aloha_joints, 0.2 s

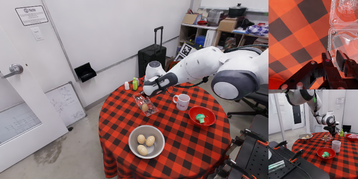R joints 2 78 -11 -58 11 150 9, 812 -75 51, 26 -8 -96, 29 96 0, 18. Camera 282 508 760, 59 -51 -63, -69 -72 -7
[0.033, 1.359, -0.193, -1.006, 0.196, 2.624, 0.157, 0.20]

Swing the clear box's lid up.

[0.090, 1.235, -0.201, -1.341, 0.208, 2.995, 0.159, 0.00]
